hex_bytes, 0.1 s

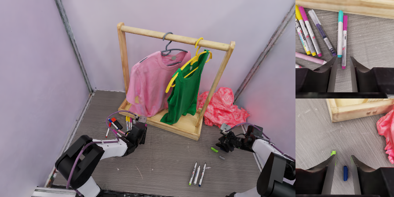R 420 787 403, -56 61 56, 59 -19 79, 32. L -32 816 456, 21 61 76, 97 -1 -26, 28. Camera 864, 1 73 69, 100 -1 0

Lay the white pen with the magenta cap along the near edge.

800800800800800800A4A7FA802802800800800AFD
